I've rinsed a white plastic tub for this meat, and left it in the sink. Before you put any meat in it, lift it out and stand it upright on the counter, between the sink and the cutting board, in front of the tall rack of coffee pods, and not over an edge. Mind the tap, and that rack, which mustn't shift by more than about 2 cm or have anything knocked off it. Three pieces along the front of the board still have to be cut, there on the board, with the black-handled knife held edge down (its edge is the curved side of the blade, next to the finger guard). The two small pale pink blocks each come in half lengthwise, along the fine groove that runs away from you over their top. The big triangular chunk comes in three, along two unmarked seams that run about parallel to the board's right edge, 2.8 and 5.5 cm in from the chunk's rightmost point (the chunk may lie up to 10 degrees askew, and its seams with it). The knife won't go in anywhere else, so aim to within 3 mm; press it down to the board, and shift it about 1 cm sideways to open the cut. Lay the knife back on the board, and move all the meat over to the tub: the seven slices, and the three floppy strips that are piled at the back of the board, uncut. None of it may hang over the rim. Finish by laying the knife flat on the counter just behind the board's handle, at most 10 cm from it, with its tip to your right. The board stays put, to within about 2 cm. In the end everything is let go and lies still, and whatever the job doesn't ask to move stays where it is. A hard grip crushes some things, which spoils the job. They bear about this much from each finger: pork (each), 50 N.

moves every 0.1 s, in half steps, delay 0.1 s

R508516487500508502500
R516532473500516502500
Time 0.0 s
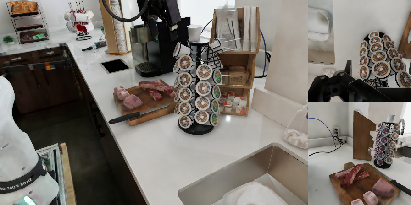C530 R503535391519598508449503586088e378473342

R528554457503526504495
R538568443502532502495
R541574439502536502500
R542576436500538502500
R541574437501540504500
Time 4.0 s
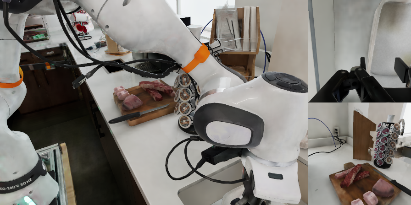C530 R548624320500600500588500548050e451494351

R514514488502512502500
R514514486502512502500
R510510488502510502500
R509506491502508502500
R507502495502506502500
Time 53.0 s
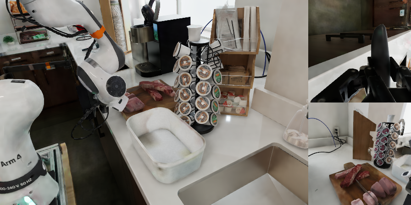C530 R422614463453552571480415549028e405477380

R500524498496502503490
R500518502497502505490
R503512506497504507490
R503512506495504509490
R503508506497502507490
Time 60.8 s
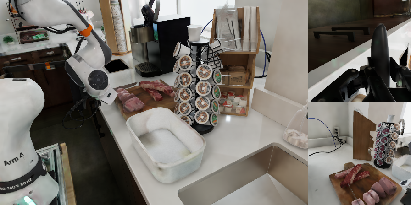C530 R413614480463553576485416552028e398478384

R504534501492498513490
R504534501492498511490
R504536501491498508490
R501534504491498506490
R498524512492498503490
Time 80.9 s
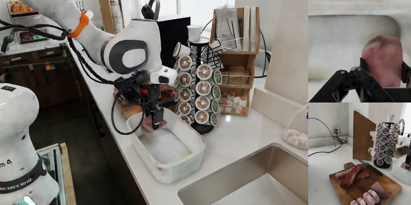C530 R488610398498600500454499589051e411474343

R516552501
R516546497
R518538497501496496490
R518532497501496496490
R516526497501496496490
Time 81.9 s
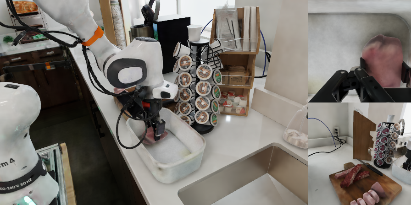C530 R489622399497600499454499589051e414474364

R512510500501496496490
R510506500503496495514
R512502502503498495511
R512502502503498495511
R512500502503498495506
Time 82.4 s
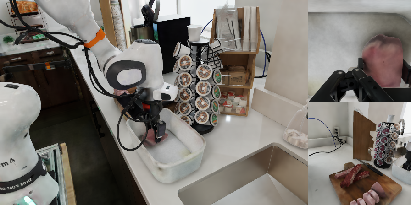C530 R489623399498600499453500588063e414475367

R508502499
R506502497
R501504496
R501502496
hold
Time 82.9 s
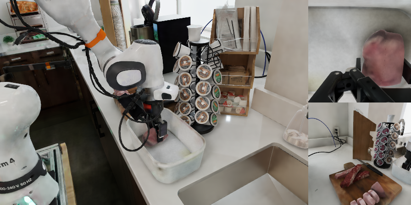C530 R490623399500600500452500588063e414475367

hold
hold
hold
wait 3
R498468500500500502500
R498436500499502504500
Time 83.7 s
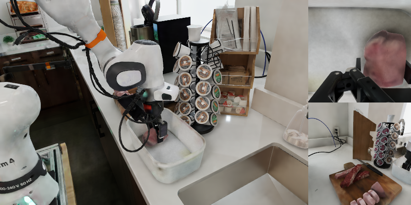C530 R491623398500600499452501588063e414475363

R496392503499506508500
R495356507504510512500
R482344527506512513500
R468346544504512512500
R451392561500510510500
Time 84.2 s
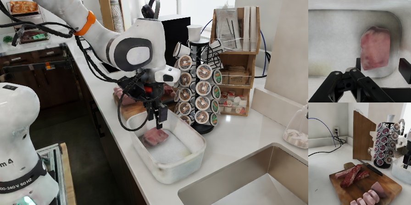C530 R489603401494600498453499588063e412473346

R442436570495510509500
R440476570491508508500
R453496550491508506500
R456500554491508506500
R457500558489510508500e503492554
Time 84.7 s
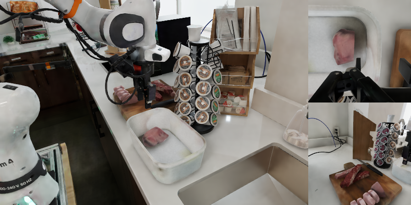C530 R481595414492600500454496589063e410474339

R452500568489510508500e500492565
R464500554489508506500
R467502558489508506500
R465504562489508506500
R459502573489510508500
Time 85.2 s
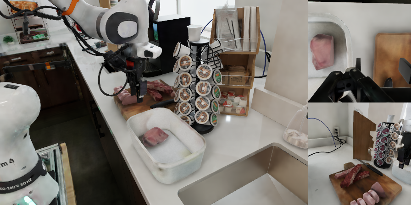C530 R472596426488599500456495590063e410473347

R469502558489508506500
R469502562487508506500
R468502566487508506500
R464502577487510506500
R471502561486508504500
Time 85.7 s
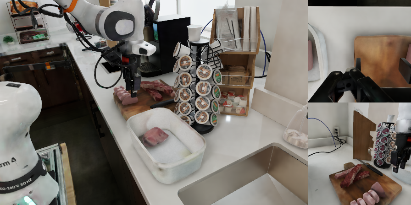C530 R465596439484599499458494590063e409473357

R472504565486508504500
R471506570486508504500
R466504580489508506500
R474504563488508504500
R472506567488508504500
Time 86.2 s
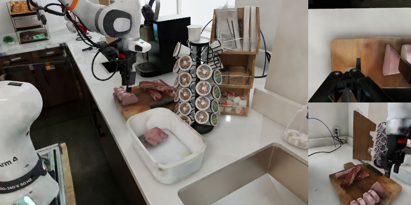C530 R459596452481598498459494591063e408474368

R471506572486508504500
R465504583487508506500
R474504567488508504500
R473506571488508502500
R471508573488508504500
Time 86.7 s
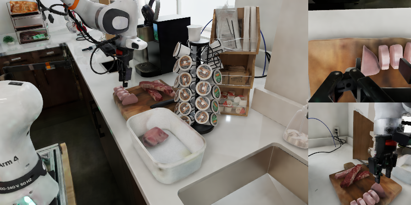C530 R454597465478598497461494592063e405477380

R465506585489508506500
R472506567488506504500
R471510572486506502500
R471514570486508504500
R471514570488508504500e499538567
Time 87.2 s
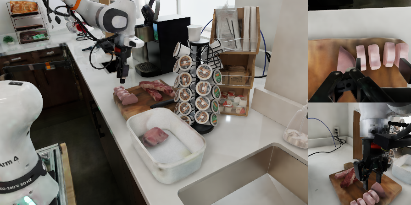C530 R448597478475597496462494592063e404481390

R474514563488508504500e502536561
R481512546488506502500
R487518530490506502500
R491522522490506502500
R490524516490506504500
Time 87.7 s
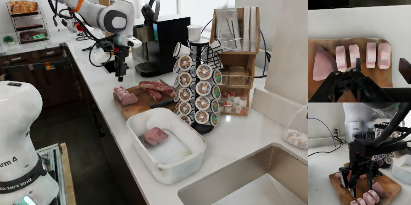C530 R445600486475597495462495593063e404485397

R490524514492506503500
R490524512492506503500
R490522512492506501500
R490522512492504501500
R490520512494504501500
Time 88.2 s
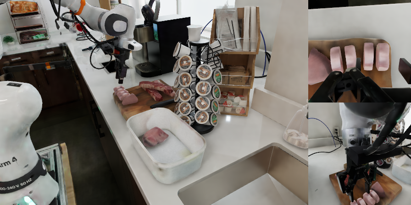C530 R445604488473596494464496593063e404487400

R491516509494504501500
R493512509494504501500
R495508507494504501500
R495504507494504501500
R495504505494504501500
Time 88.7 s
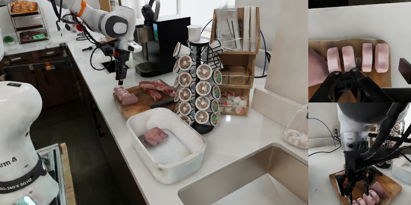C530 R444605489473596494464496593063e404488401

R493504505494504501500
R492504503494504501500
R494502501
hold
hold
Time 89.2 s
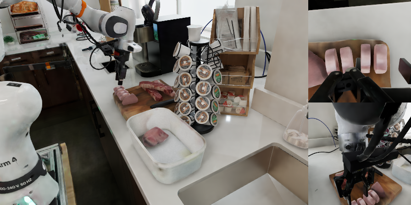C530 R444606489473596492465498594063e404489402

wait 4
R502508498502500498500
R502518498501500496500
R502526498501500494500
R502534498503500491500
R502530498503500491500
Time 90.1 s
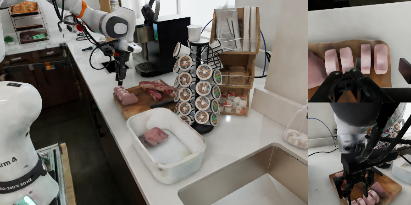C530 R444607489473596491466499594063e403490403

R498530498503498491500
R498528498503498491500
R498526498503498491500
R497526496503498491500
R499528496503498491500
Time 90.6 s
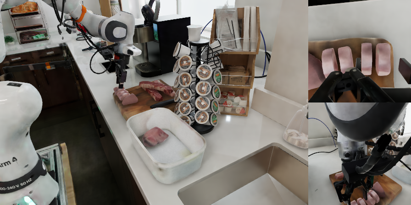C530 R444611490476597492465500594063e403491405

R499528496502498489500
R499522496503500491500
R499516496503500491500
R499510496501498494500
R499506496501498494500
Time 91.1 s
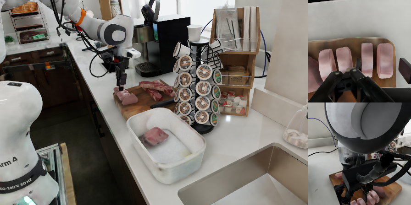C530 R444614490478597492466500594063e402491405

R501506496
R501506496
R501504496
R499502494
R499500496
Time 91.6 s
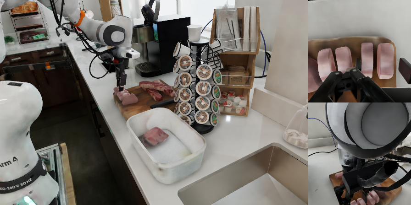C530 R444615490480598492465501594063e402491405

R499496496
R501494496
R502494498
R500494498
R498496498
